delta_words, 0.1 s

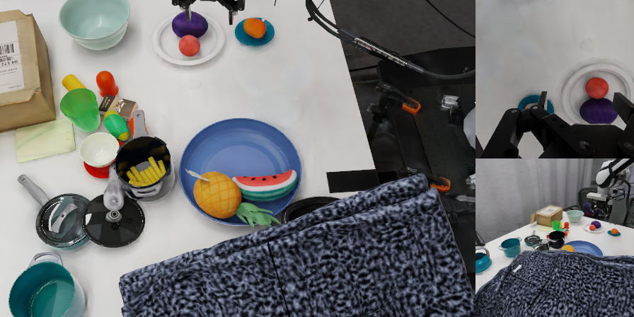R -65 797 810, -1 100 -2, -99 -1 11, 88. Camera 943, 0 86 50, 100 1 0

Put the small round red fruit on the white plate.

R right 18 up 4 near 3 tipaway 1 cw 1 tipright 1 open 1
